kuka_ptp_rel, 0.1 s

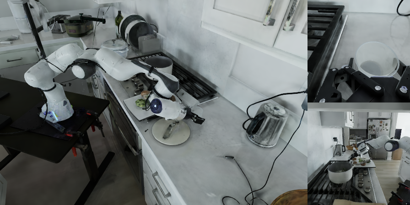R joints 2 59 -1 -63 75 139 76, 890 116 15, 54 64 -54, 76 -65 1, 87. Camera 905 -755 744, -25 76 -61, 95 31 0

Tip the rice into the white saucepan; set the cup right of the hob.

GRIP(86.6)
